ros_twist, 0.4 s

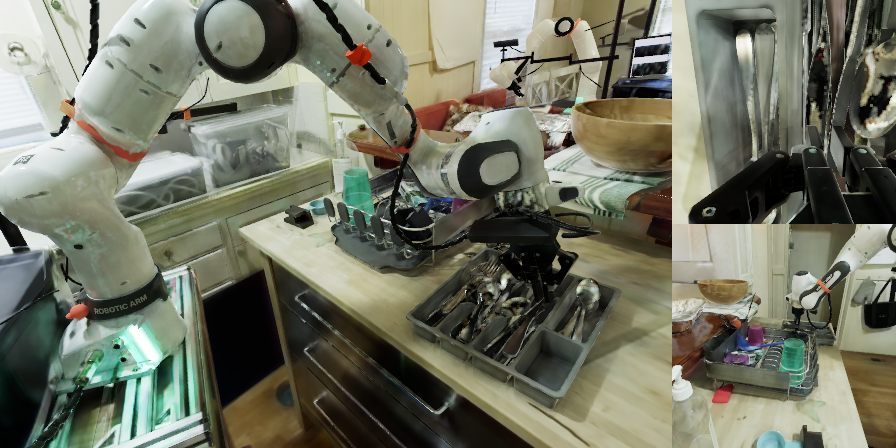R 697 -270 42, 11 -29 -95, -32 90 -31, 11. Camera 172 -647 495, 30 84 -44, 92 -38 -10

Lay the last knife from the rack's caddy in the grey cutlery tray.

twist: {linear: {x: -0.003, y: 0.034, z: 0.135}, angular: {x: 0.04, y: -0.05, z: -0.06}}
gripper: {position: 0.011}
